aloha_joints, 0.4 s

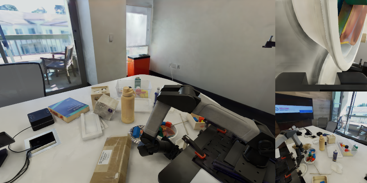R joints 29 160 86 -56 41 52, 239 34 16, -11 -81 -58, -8 -57 81, 14. Camera 45 528 621, 66 -59 -46, -66 -75 3
[0.499, 2.793, 1.493, -0.970, 0.714, 0.910, 0.19]

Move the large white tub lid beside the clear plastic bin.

[0.495, 2.789, 1.491, -0.964, 0.723, 0.901, 0.20]
